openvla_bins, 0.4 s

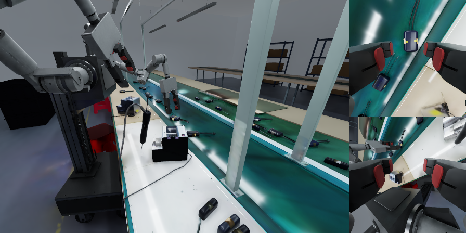R -260 -223 825, 19 54 82, -16 84 -52, 106. L -12 -54 1338, 17 95 25, -63 30 -71, 106. Camera 527, 0 -92 -38

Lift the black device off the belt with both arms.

128 128 128 128 128 128 255 135 157 137 136 120 139 255
